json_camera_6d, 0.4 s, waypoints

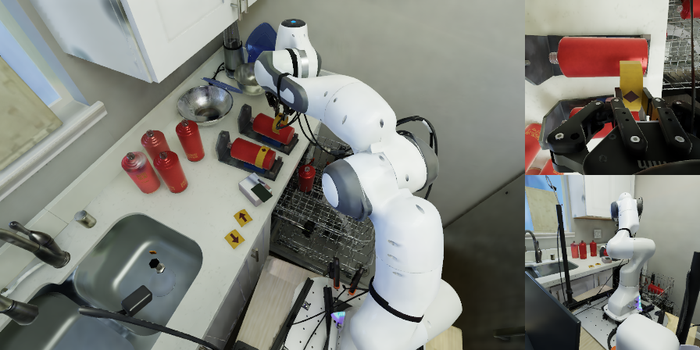R 70 -229 994, -4 54 84, 85 46 -25, 30. Camera 878, 0 -56 -83
{"arm": {"position": [0.070, -0.229, 0.994], "rotation": [0.523, -0.705, 0.479, 0.851, 0.459, -0.254], "gripper": 0.030}}

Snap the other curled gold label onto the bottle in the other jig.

{"arm": {"position": [0.079, -0.247, 1.012], "rotation": [0.515, -0.704, 0.489, 0.856, 0.455, -0.246], "gripper": 0.000}}
